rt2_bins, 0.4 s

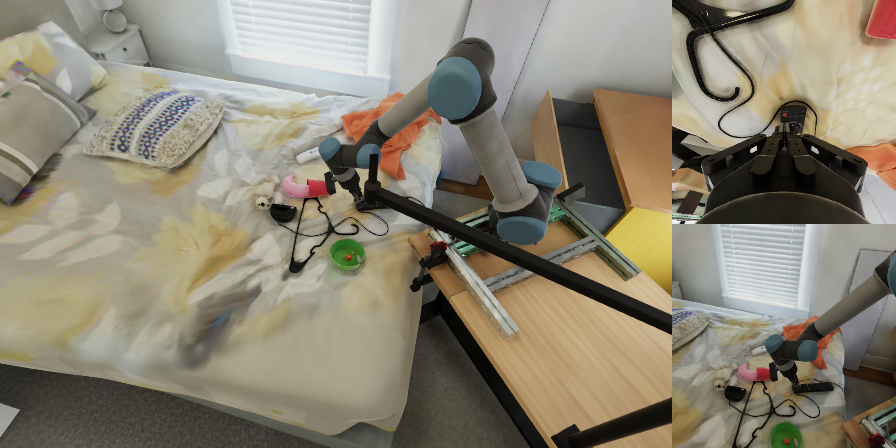R 81 510 46, 14 -40 -91, 94 33 0, 1. Camera -867 418 1056, 62 13 -77, 20 -98 0

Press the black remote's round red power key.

0 129 127 113 128 128 128 255
